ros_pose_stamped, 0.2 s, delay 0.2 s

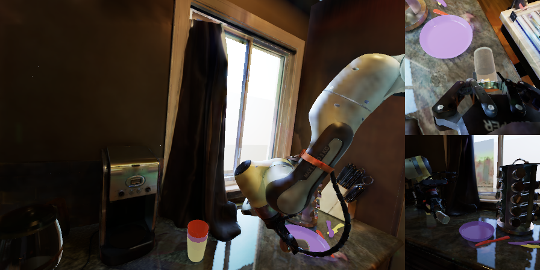R 345 0 91, -22 -57 -80, -93 36 0, 45. Camera 38 563 501, 87 -49 -8, -48 -87 9
pose: {position: {x: 0.3445, y: -0.0002, z: 0.0907}, orientation: {x: 0.536, y: -0.782, z: 0.181, w: 0.263}}
gripper: {position: 0.0446}

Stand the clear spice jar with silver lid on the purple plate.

pose: {position: {x: 0.3423, y: 0.0003, z: 0.0964}, orientation: {x: 0.538, y: -0.781, z: 0.181, w: 0.262}}
gripper: {position: 0.0046}
